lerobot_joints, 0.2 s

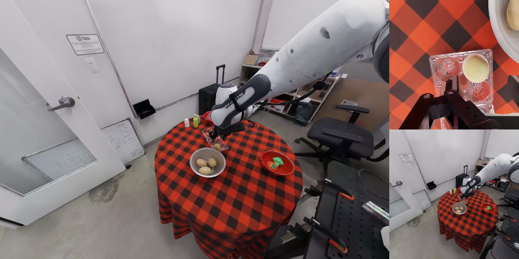R joints 11 49 -15 -96 18 146 17, 678 -24 109, 4 0 -100, 50 86 2, 61. Camera 364 440 643, 59 -51 -63, -68 -73 -5
{"j1.pos": 11.4, "j2.pos": 49.4, "j3.pos": -15.0, "j4.pos": -96.3, "j5.pos": 18.2, "j6.pos": 145.7, "j7.pos": 17.1, "grip.pos": 69}

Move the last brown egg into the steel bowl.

{"j1.pos": 10.9, "j2.pos": 51.9, "j3.pos": -15.0, "j4.pos": -93.2, "j5.pos": 18.4, "j6.pos": 144.9, "j7.pos": 18.1, "grip.pos": 70}
